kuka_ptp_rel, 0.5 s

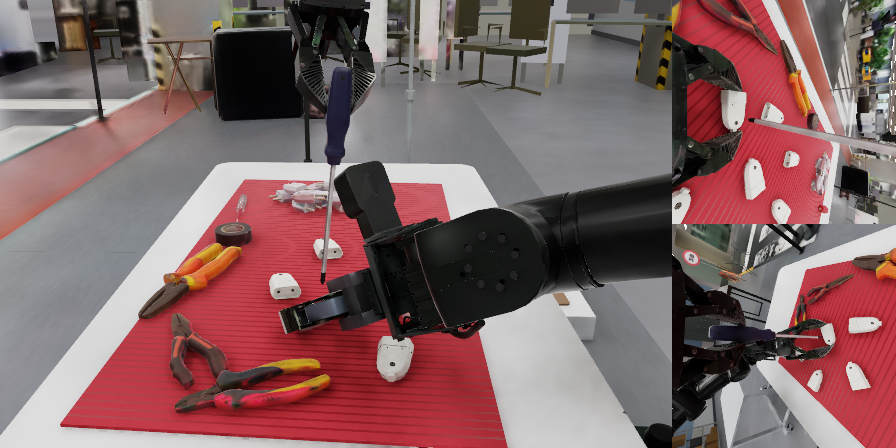R joints -87 -22 85 -71 138 -18 -60, 522 98 272, -13 72 -69, -96 -26 -9, 26. L joints -35 42 -58 -76 40 9 -21, 553 109 15, 52 -67 -54, -79 -62 0, 61. Camera 483 787 395, 6 -93 -36, -100 -6 0

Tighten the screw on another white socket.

R: PTP_REL {A1 1.10, A2 4.69, A3 1.35, A4 10.20, A5 3.23, A6 9.54, A7 -6.84}
R: GRIP(0.0)
L: PTP_REL {A1 -8.83, A2 -8.25, A3 -3.58, A4 23.04, A5 -6.66, A6 -13.47, A7 -22.95}
L: GRIP(49.5)
